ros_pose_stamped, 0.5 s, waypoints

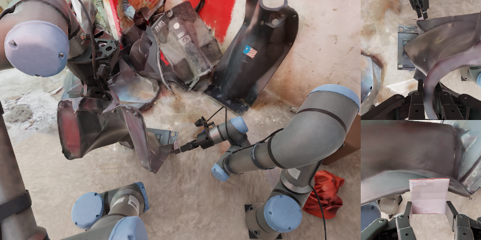R 272 30 137, -15 84 -52, 53 -37 -76, 49. L 260 252 529, 6 -14 -99, -99 9 -8, 16. Camera -134 40 980, 57 -2 -82, 1 -100 3
right_pose: {position: {x: 0.2723, y: 0.0298, z: 0.1373}, orientation: {x: -0.825, y: -0.281, z: -0.071, w: 0.485}}
right_gripper: {position: 0.0489}
left_pose: {position: {x: 0.2605, y: 0.2522, z: 0.5289}, orientation: {x: 0.669, y: -0.739, z: 0.074, w: 0.023}}
left_gripper: {position: 0.0162}

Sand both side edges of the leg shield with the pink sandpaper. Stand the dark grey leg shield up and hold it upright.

right_pose: {position: {x: 0.2811, y: 0.0289, z: 0.1243}, orientation: {x: -0.810, y: -0.271, z: -0.047, w: 0.519}}
right_gripper: {position: 0.0380}
left_pose: {position: {x: 0.2606, y: 0.2524, z: 0.5288}, orientation: {x: 0.669, y: -0.739, z: 0.074, w: 0.023}}
left_gripper: {position: 0.0003}
